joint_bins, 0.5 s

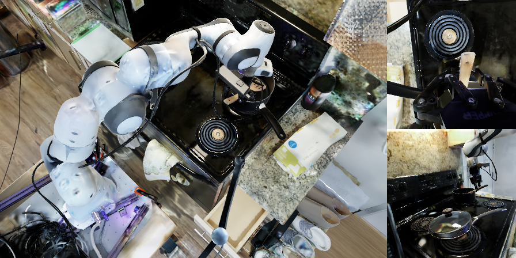R joints -12 29 -5 -82 0 99 -11, 616 -186 193, -22 1 -98, 8 100 0, 49. Camera 73 -473 1190, 31 28 -91, 68 -73 0

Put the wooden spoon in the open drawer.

128 129 128 128 128 128 128 141
